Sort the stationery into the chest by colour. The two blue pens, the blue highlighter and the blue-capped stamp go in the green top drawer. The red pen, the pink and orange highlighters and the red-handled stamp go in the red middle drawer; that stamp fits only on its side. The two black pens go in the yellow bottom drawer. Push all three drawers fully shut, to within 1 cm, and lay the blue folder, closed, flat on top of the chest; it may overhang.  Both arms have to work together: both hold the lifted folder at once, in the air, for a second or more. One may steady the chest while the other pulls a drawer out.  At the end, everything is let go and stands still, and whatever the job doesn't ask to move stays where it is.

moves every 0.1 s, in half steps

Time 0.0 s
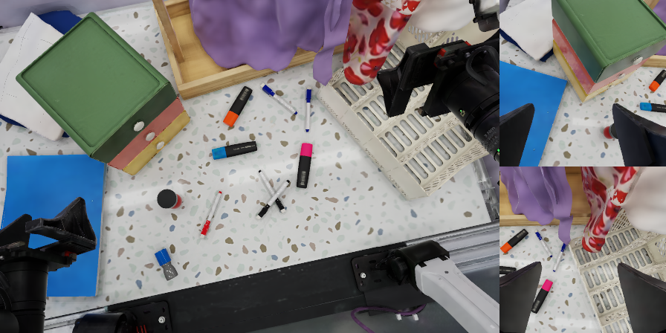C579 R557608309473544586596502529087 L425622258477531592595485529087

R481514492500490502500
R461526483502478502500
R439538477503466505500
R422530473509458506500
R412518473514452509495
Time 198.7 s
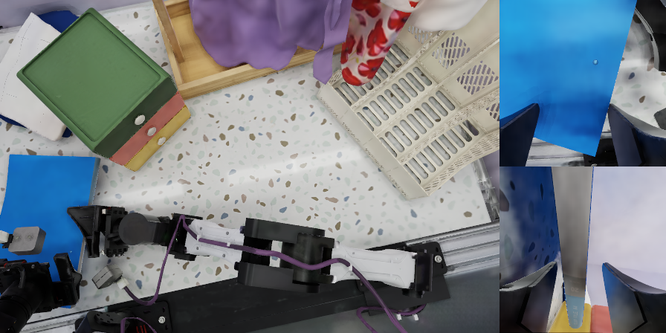C579 R407675257401515498485401501053 L402672226489588547599507510076

R492546507498504489500 L453478509503498523500
R492542507498504489500 L453478509503498523500
R492534507498504491500 L453478509503498523500
R494532507498504491500 L453478509503498523500
R499540506498504491500 L453478509503498523500
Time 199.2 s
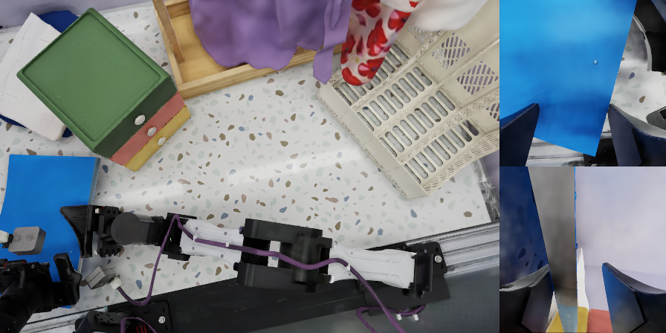C579 R404674257401515498485401501053 L402672226489588547599507510076

R503546507498504491500 L453478509503498523500
R503546505498504491460 L453478509503498523500
R505546505498504491460 L453478509503498523500
R503542505497504493460 L453478509503498523500
R501526504498504498482 L457480509504498521500
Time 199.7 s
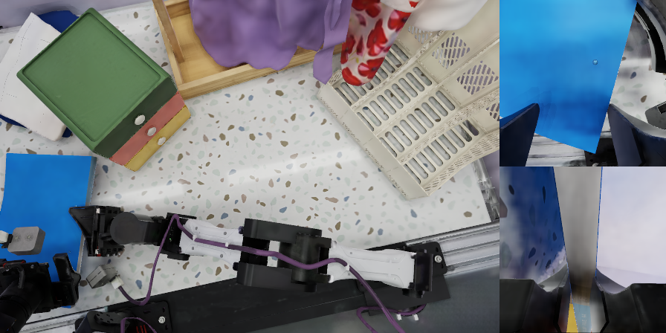C579 R404676258402519499481402501018 L402672226489588546599508510076

R501524504498504498482 L457480509504498521500
R501524504498504498482 L457480509504498521500
R502522502 L457480511504498519500
R502516500 L457480511506498520500
R502512500 L458480514506498520500
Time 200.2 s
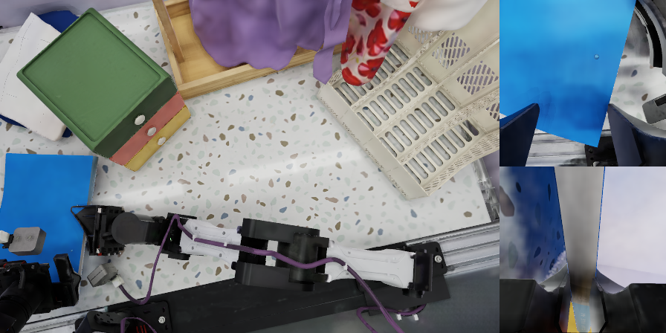C579 R404678258402519500481402501017 L402672225489588545599508509076

R502510498 L458480514506498520500
R502510498 L458478514506498520500
R502510498 L458480514506498520500
R502510498 L458480514506498520500
R502510498 L458480514506498520500
R502508498 L458480514506498520500
R502508498 L458480514506498520500
R502508500 L458480514506498520500
R502508498 L458480514506498520500
R502508500 L458480514506498520500
R502508498 L458480514506498520500
R502508498 L458480514506498520500
R502508498 L458480514506498520500
R502508498 L458478514506498520500
R502506500 L458480514506498520500
R502508498 L458480514506498520500
R502506498 L458480514506498520500
R502506498 L458480514506498520500
R502506500 L458478514506498520500
R502506500 L458480514506498520500
R502506498 L458480514506498520500
R502506498 L458480514506498520500
R502506500 L478480518503498513500
R502506500 L499480522499500506500
R502506498 L501450525499498504500
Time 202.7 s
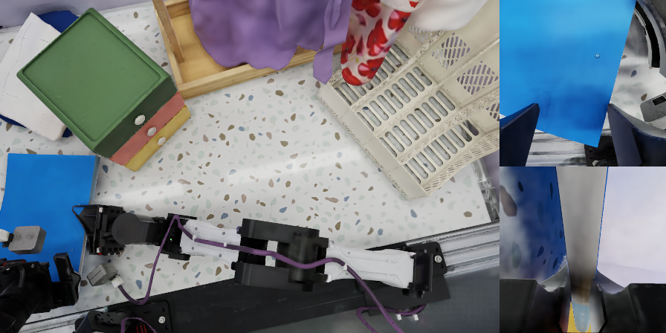C579 R405679259402519501481402503017 L401671226487589544599510509076

L499424524
L502416519505494497500
R498498498 L538434514504494472500
L567456510502494451500
R498498498 L579464513502494441500
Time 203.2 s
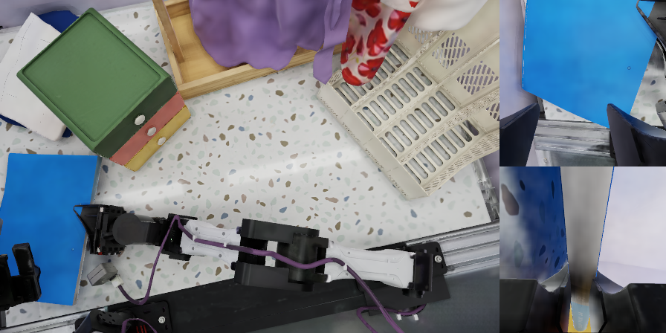C579 R405679259402519502481402504017 L392650231473584547596523514075

L589460525510494433500
R499498496 L597458533516494424500
R498498498 L602456540520492416500
L605452543523492413500
L605448543523490411500
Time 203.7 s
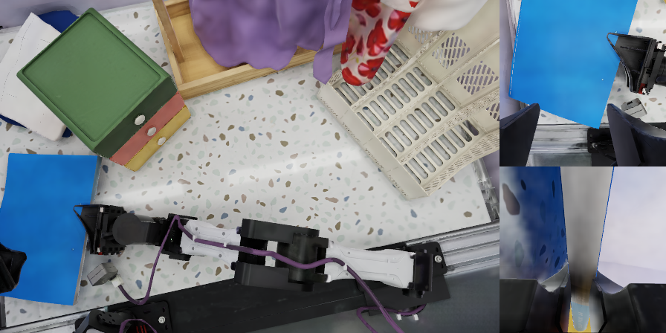C579 R405679259402519502481402503017 L395637239489583555598500519075

R498498498 L605442543525488411500
R498476500502492500490 L605436543525488409500
R497456503502488502490 L607430545526488407500
R497434505500484502490 L603426544526488405500
R496414509500482502490 L602422542527488403500
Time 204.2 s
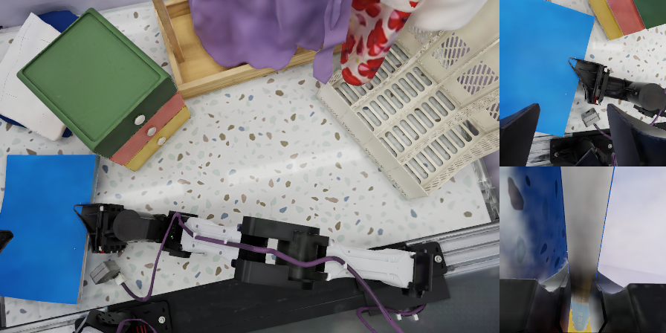C579 R405680259402520499480402501017 L399625247504575566593474524075

R496386507499482504490 L598420539527488403500
R495364505498484508490 L596414537529488404500
R494326501499488516490 L593410536529488404500
R492334498500492520490 L583432524522492417500
R490344500501494523490 L572454515515498430500
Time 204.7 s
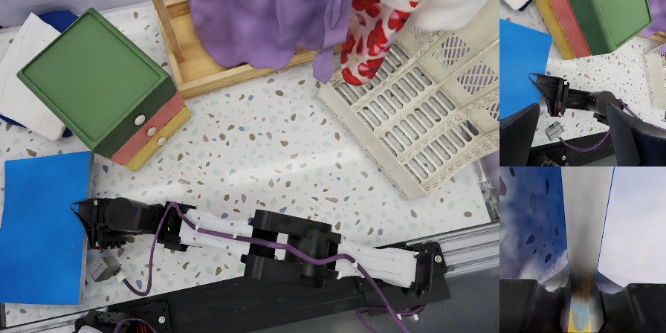C579 R406675259404528490472404502017 L405612253518560578578443526075

R489354506502498527490 L566474506508502442500
R488358510506500530490 L561482503504504450500
R489314512505502534490 L561460511511500439500
R487314512505502534490 L559460510510500441494
R487320512505502534490 L553464509511502447494
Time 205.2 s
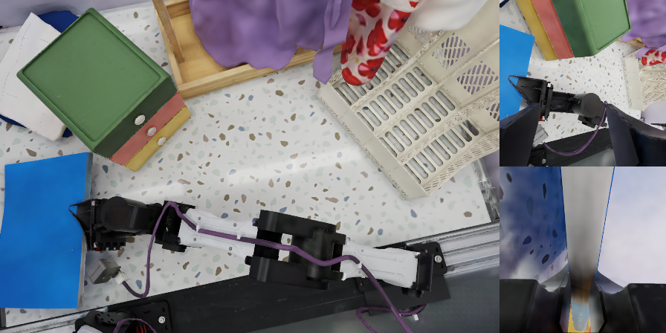C579 R407672258405530488469405504017 L407609255523554581569433525072

R486328516508502539490 L548472504509504459500
R486336519510504539490 L545478501505504464500
R486338519510506539490 L543480499505504466500
R485336521510506541490 L541482498505504468500
R485340521510506539490 L539484500504506470500
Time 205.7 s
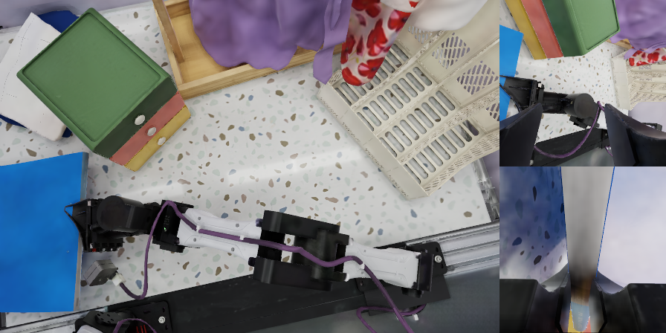C579 R406670257405529487470405504017 L409608255526552581564428525069

R488358520509506537490 L531488500505506477500
R492348519507506534490 L527466510511500470500
R499352514506506530490 L521444517518494463500
R502360509504504521490 L518426522522488456500
R505364505503502517490 L513414525526486454500
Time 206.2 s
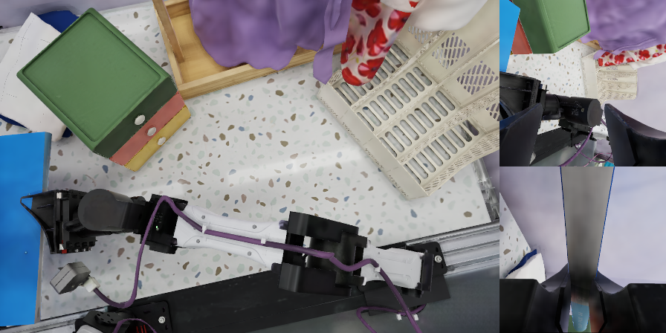C579 R404635259401508489492400500017 L414601257535539585544413522069

R518378504504502511490 L509408526528484455495
R530398502505502505490 L509404524529482457495
R542434503507504497490 L512404521529482457494
R548460504510504492490 L510404522530482455500
R554492505515506487490 L503406525529486461500
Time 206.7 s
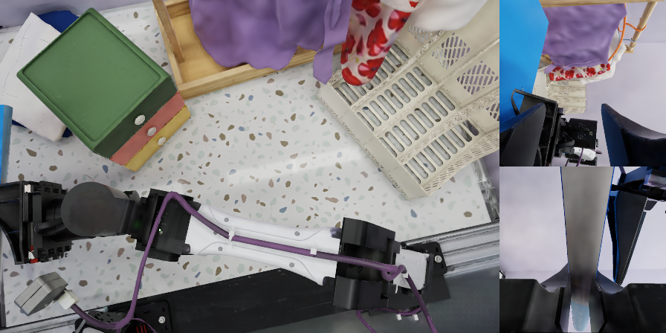C579 R412603259401495489506400496017 L417588261532516593513402513063

R560522509516506481490 L499408526528486463500
R561548521515512479490 L493428523521490476500
R562558534512516480490 L494448517517492487500
R561556541512518482490 L494464511513494499500
R557564557507524485490 L494478509509494504500
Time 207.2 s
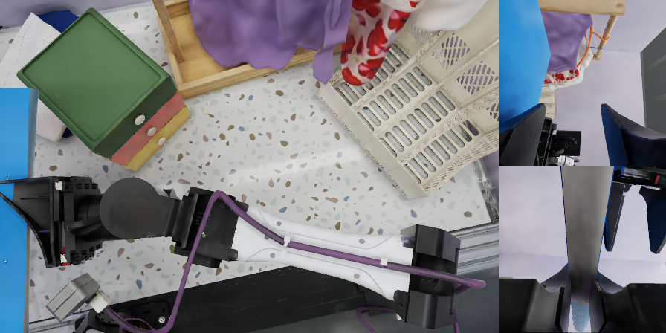C579 R425597261400497493503401489016 L417579263530504595497400505062

R551574570501528486490 L496490507507494506500
R545588579497530487490 L496496507505494507500
R541596584494532489490 L496500507505494507500
R539596584491532492490 L497500505505494507500
R540590582489532494490 L495500505505494507500
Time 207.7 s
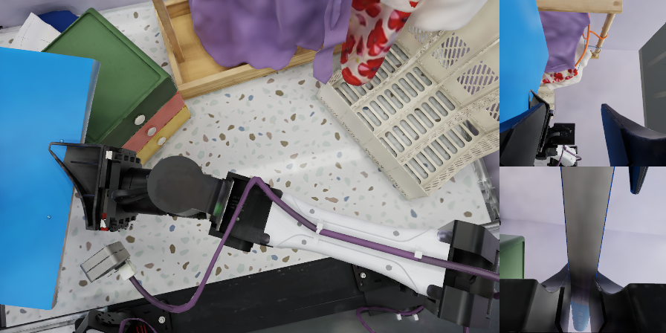C579 R438601275401500511498401489017 L417578264530502595498400503062

R543580585488532498490 L495504503503494507500
R546574583488534499490 L495510503
R547572579488532499490 L495518503
R548572582486532499490 L495544503
R548576582486532499490 L497566503
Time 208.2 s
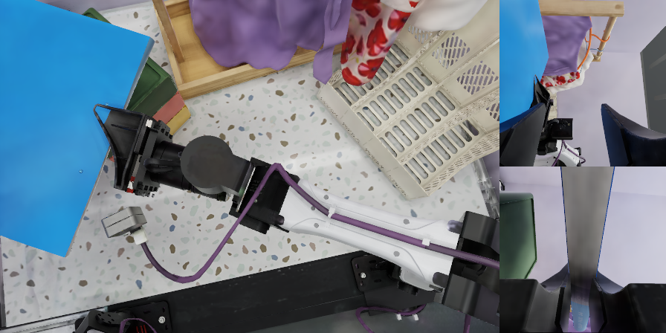C579 R448606290404500529498400494017 L417582264529502596498400503062

R548578582486532499490 L498580502
R540578570486528499490 L498582502
R535574558488524498490 L498582502503500507500
R527570547488520498490 L498576502505500507500
R517564528491514496490 L498570502504500509500
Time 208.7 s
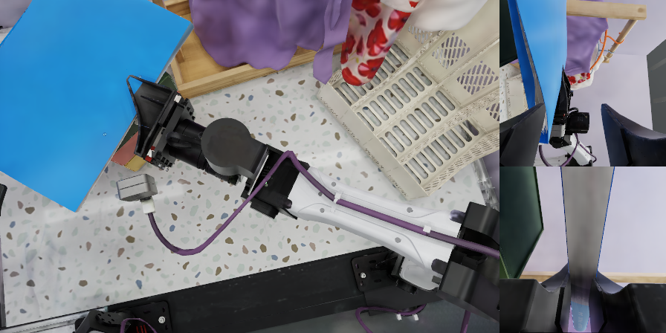C579 R456610302410500543500400499017 L417600264529503596495400504062

R507560516493508496490 L498560500506500509500
R502558509495506495490 L498550500504500509500
R501558506495504495490 L498542500504500509500
R501560506495504493490 L498532500505500507500
R499560506493504492490 L498520500505500507500
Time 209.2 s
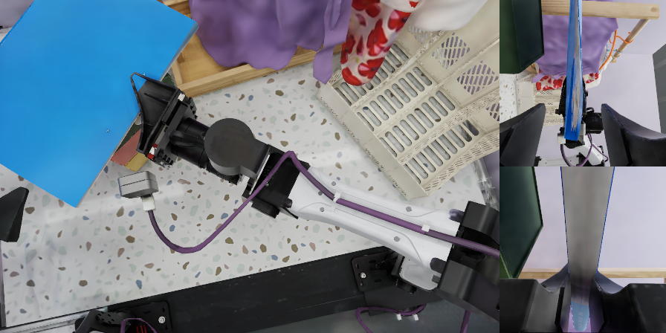C579 R457610303411498545502400499017 L417609264529502596497400504062

R499556506493502492490 L498518500503500507500
R495542505495502495490 L498514500
R493530505 L498518500
R493524505 L498524500
R491524502 L498522500
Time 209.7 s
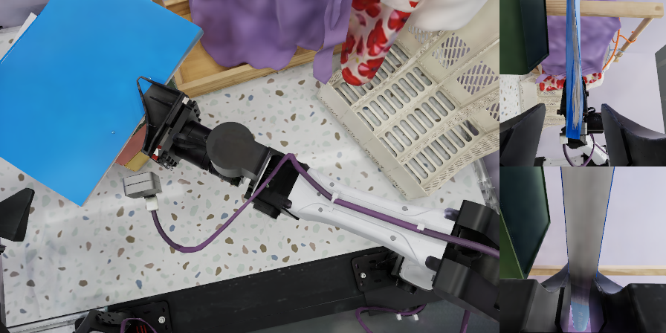C579 R458614303411500546501400501017 L417612264529502596498400503062

R491524502 L498522500
R494520501 L498516500
R496510499 L498512502
L496506501
L496506501
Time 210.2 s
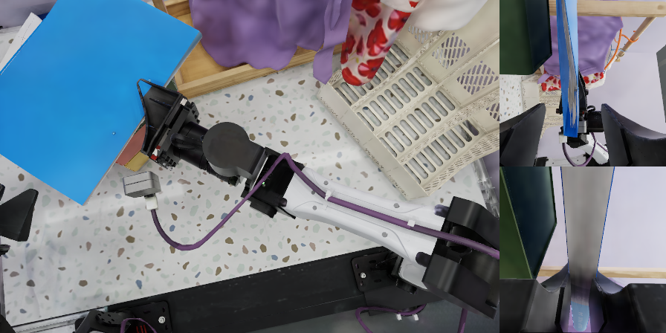C579 R457617303411502546499400502017 L417614264529502596499400502062

L498506502
L498506502
L496506501
L498506500
L498504500
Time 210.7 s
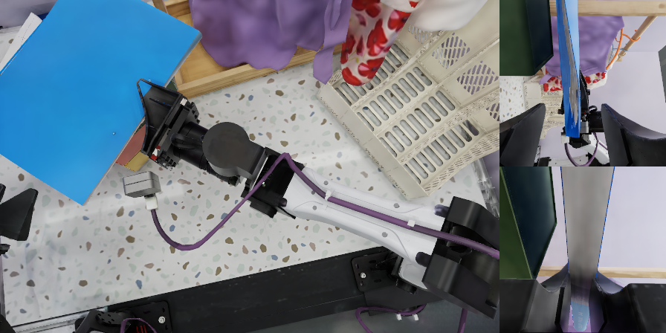C579 R457617303411502546499400502017 L417615264529502596501400502062

hold
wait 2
L509504516
L520506531499498496500
L519504528
L516502532
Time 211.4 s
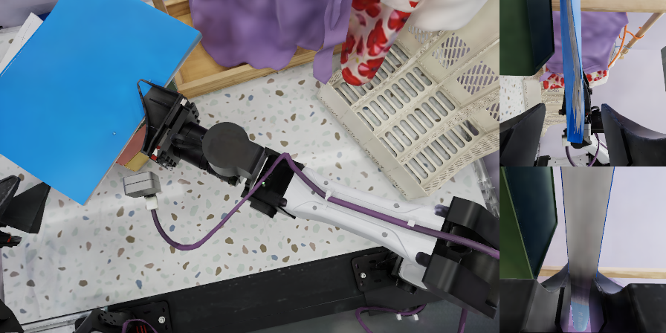C579 R457617303411502546498400502017 L420616267531503595500400503062

L508496530504492499500
L511494533504494499500
L511494527504496499500
L503490523504494499500
L502488519504494499500
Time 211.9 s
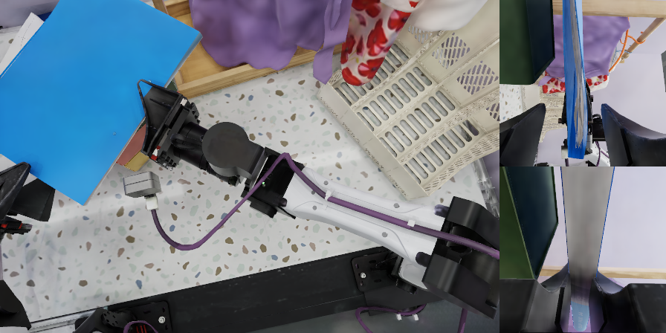C579 R457617303411503546498400502017 L423617272529503596498400504062

L506490520504496499500
L508490518504496499500
L508492520506496499500
L506490518506496501500
L501488513506498501500
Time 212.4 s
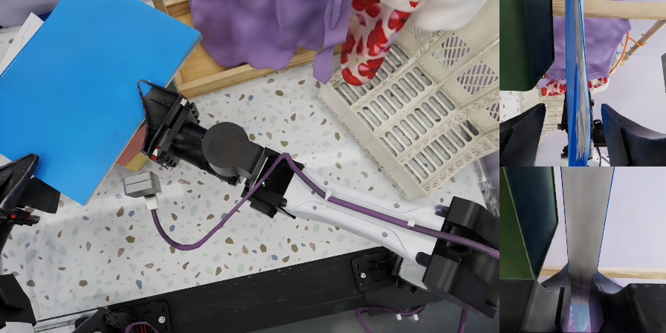C579 R457617303411503546498400502017 L425618275529503596498400504062

L499486506506498501500
L499484504506498501460
L500484502506498501460
L500484502506498501460
L502486500506500501476
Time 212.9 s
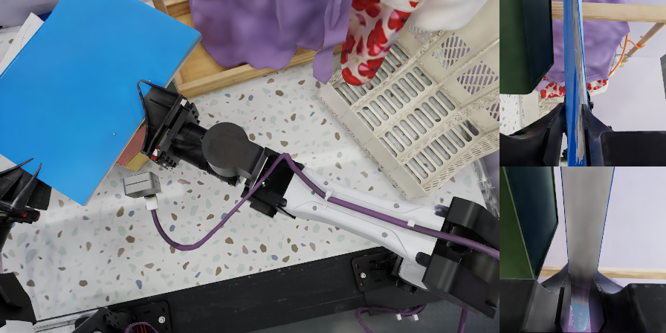C579 R457617303411503546498400502017 L424618276527502596498400503019

L502488500504500501481
L502492500502500500487
L502492500502500500487
L502492498502500500487
L502492498
L502494498
L502494498
L502494498
L502494498
L502494498
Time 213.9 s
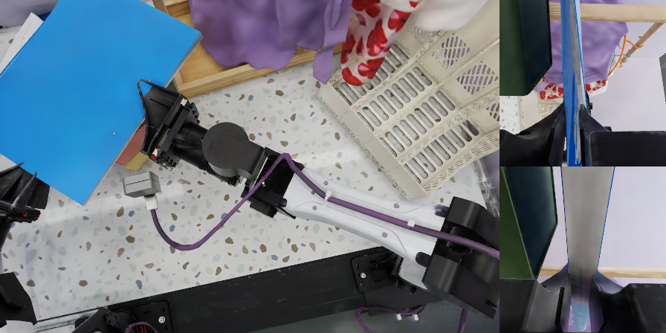C579 R457617303411502546499400502017 L424617276527501596498400502014

L502496498
L502496498
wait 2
R502512500 L500510500
R500524500 L500520500
R500534500 L500532500
R500548500 L500544500
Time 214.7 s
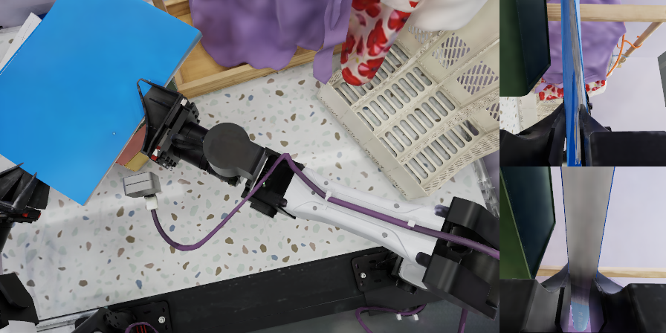C579 R457617303411501546499400501017 L424617276526500596498400500014

R500558502 L500552502
R498562502 L498556502
R495564503 L495558503
R495566503 L495560503
R495566503 L495558503
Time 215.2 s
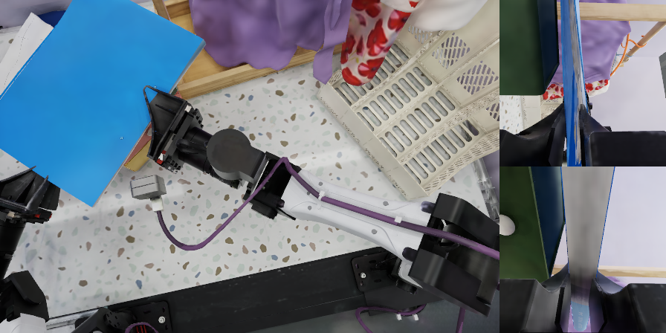C579 R458622303412502547498400501017 L425623276527499596497400500014

R495566503 L496558501
R495560503 L496554501
R498556502 L496548501
R498546502 L496538501
R498540502 L498532500
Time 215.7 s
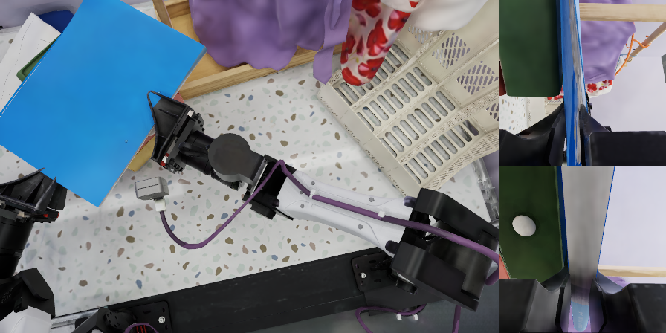C579 R457627303412502547498400500017 L424628276527499596497400500014

R498536502 L498528500
R498536502 L498528500
R498538502496498499540 L498530500496500501540
R498538502496498499540 L498530500496500501540
R498538502495498497540 L498528500494500501540
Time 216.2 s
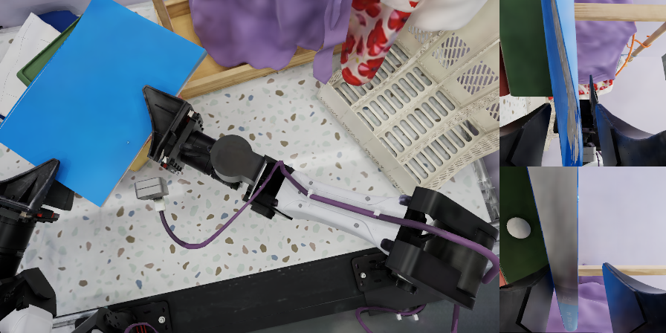C579 R457626303411497546502400498055 L424630276527499596497400500052

R498542502493500492522 L498518500496500501525
R500546502492500488518 L498508500497500503521
R502540502492500488511 L498508500498500502512
R502530502494500491500 L498506500
R502520502495502493500 L500504498
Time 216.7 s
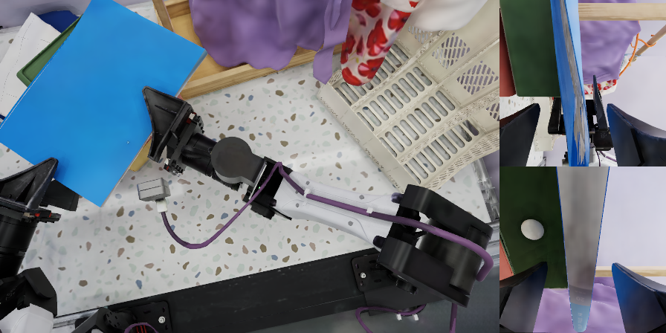C579 R457630303411499546501400500074 L424631276527500596499400500075

R502516502497502493500 L500504498
R502512502
R502508502
R509502498 L498498491
R516498491 L493498484
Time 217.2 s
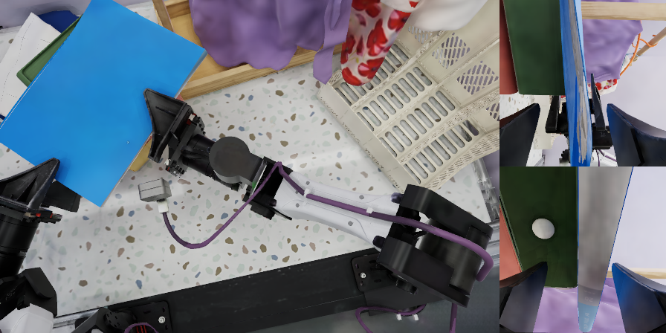C579 R457633303411503546498400502074 L425632276528501596498400502075

R530492482 L486496468
R545478473 L479494455
R554454466504500509500 L481492447
R555442465506500511500 L484492448
R541442472506500511500 L494496460
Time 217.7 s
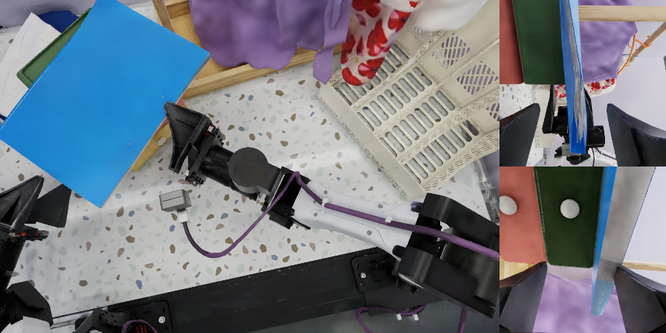C579 R465637299411508546493400504075 L420631269525500597499400501075

R532442476506500511500 L497498465498506498500
R527446477506500511500 L498500469498506498500
R525452477506500511500 L496500471
R523452478506500511500 L497500475
R521452480506502511500 L499500477
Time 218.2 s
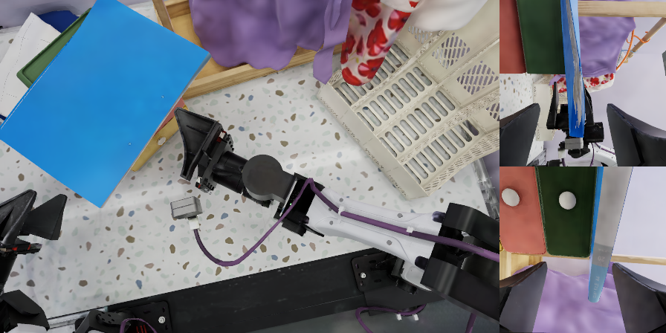C579 R470636296411508545493400504075 L418630263527500596499400501075

R522450482506502511500 L498498479
R522448482506502511500 L496498479
R522448484506502511500 L496500481
R517452487506502511500 L499500487
R510458490506502511500 L500500492
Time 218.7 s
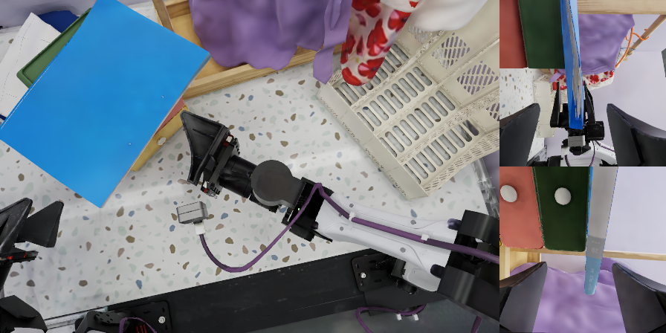C579 R472634294411507545494400504075 L417630261528500596499400501075

R508462491504502509500 L501500496
R506462493504502509500
R506460493506502511500
R506460493506502511500
R505462495504500509500
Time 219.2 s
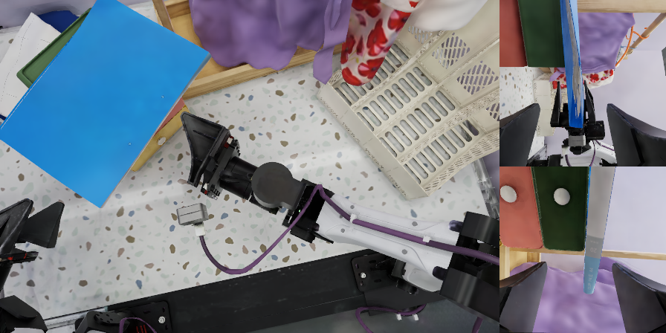C579 R472633293411506546495400503075 L417630260528500596499400501075

R505466497504500509500
R504476499503500507500
R502488502
R500500502
hold
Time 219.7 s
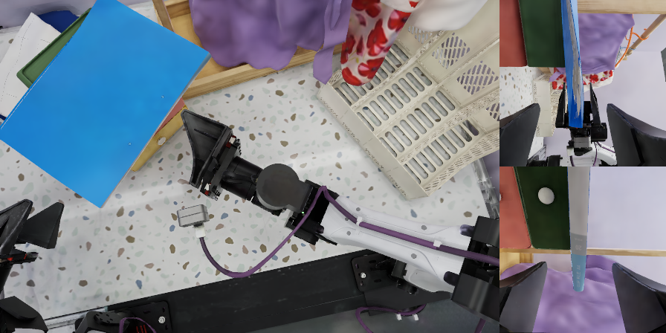C579 R473629293411502546498400502075 L417630260528500596498400501075

hold
hold
R500504502
R500504502
R498504502
R498504502
R500504502
R500504502
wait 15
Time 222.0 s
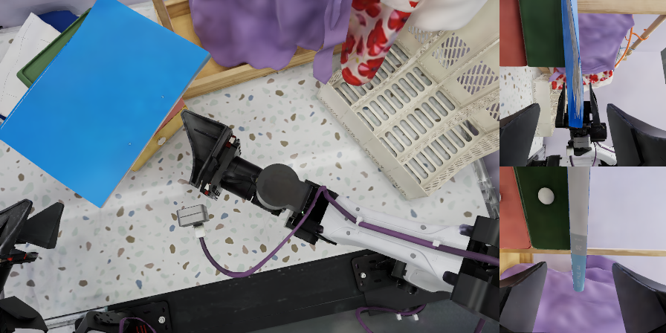C579 R473629293411502546499400502075 L417630260528500596498400501075

done
